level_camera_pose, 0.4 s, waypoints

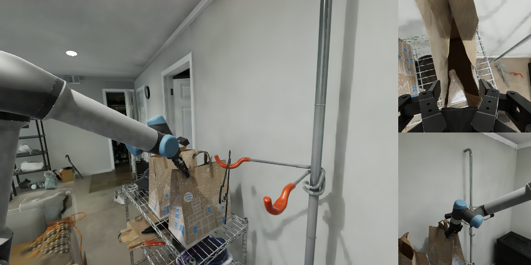R -82 312 772, 37 91 19, 46 0 -89, 57. Camera 525, 0 15 99, 100 3 0
R480578443537591519546500411057

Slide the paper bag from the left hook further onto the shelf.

R479579444537591520547500412017
